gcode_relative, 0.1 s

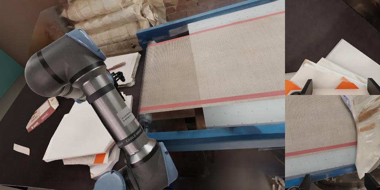R 369 -377 614, 47 -3 -88, -1 -100 3, 88. L 553 636 104, 0 -1 -100, -65 -76 1, 87. Camera -7 5 899, 53 44 -73, 26 -90 -35

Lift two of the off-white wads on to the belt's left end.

T2 G91 G1 X-5.7 Y-0.6 Z0.1 A-0.1 B-0.1 C-0.6 S87.4
